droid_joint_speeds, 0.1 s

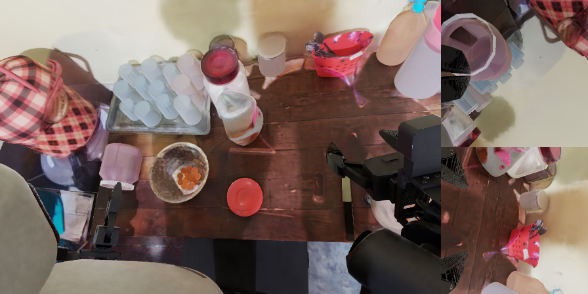R joints 19 -8 -28 -152 18 71 61, 370 -341 182, 76 21 -61, 26 -97 -1, 92. L joints 54 16 -8 -108 62 -38 -25, 257 280 88, 100 -1 0, -1 -71 71, 1. Camera 149 -202 716, 33 26 -91, 9 -97 -24

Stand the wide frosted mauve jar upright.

[0.00, 0.00, 0.00, 0.00, 0.00, 0.00, 0.00, 0.00, 0.13, 0.15, 0.02, -0.25, -0.14, 0.11, 0.31, 1.00]
